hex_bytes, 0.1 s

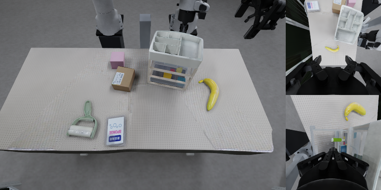R 199 539 587, -5 93 -35, -25 -35 -90, 1. L 284 264 357, 0 100 0, 2 0 100, 85. Camera 659, 0 89 45, 100 0 0

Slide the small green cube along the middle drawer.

7087EA7EB87C7D4805FFF800800800800800800005
